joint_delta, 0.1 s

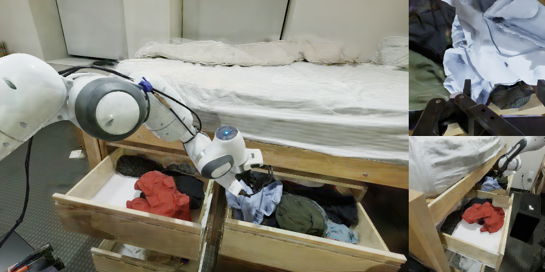R joints -14 60 -8 -82 21 171 -16, 768 -299 -389, 45 -19 -87, 36 93 -1, 80. Camera 63 -437 199, 79 40 -47, 48 -87 7

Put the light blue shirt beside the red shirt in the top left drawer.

R491487518473497514470508
